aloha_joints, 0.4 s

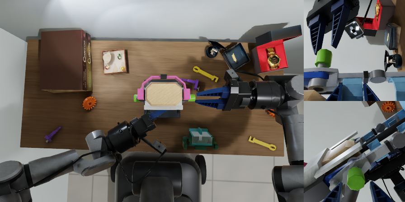R joints -31 -38 16 -48 -130 96 -79, 343 -122 201, -3 100 -1, -54 -2 -84, 32. L joints -27 46 -78 -99 -122 34 24, 320 -34 157, 52 -85 0, 0 0 -100, 22. Camera 292 5 858, 6 4 -100, 1 -100 -4
[-0.466, 0.806, -1.356, -1.730, -2.130, 0.593, 0.426, 0.22, -0.534, -0.669, 0.273, -0.844, -2.276, 1.669, -1.387, 0.31]

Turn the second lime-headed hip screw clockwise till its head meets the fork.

[-0.466, 0.806, -1.356, -1.730, -2.130, 0.593, 0.426, 0.07, -0.508, -0.641, 0.187, -0.884, -2.212, 1.679, -1.936, 0.31]
